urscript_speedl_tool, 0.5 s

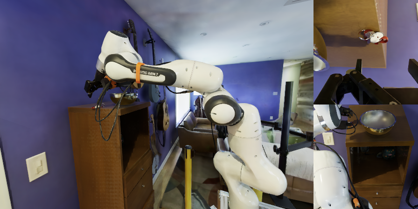R -325 17 682, -55 69 48, -57 11 -82, 73. Camera 695, 0 12 99, 100 4 0

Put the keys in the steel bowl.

speedl(in_tool([-0.009, 0.003, 0.010, 0.00, -0.01, 0.00]), a=5)
rq_move(41)
